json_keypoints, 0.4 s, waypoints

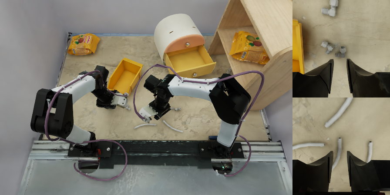R 181 -21 32, -24 25 -94, 71 71 1, 31. L 224 236 34, -4 -32 -95, -97 22 -4, 32. Camera -168 31 879, 46 1 -89, 1 -100 -1
{"right": {"points": [209.2, -50.7, 144.7, 163.0, -39.2, 31.7, 199.0, -3.1, 32.1]}, "left": {"points": [228.9, 274.3, 147.4, 199.2, 241.3, 33.0, 249.7, 229.8, 35.0]}}

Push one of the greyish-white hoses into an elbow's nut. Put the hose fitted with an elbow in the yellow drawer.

{"right": {"points": [209.9, -47.4, 126.8, 159.2, -36.7, 15.7, 194.7, -1.7, 14.1]}, "left": {"points": [232.9, 272.8, 129.5, 198.1, 239.2, 16.6, 249.3, 228.0, 16.3]}}
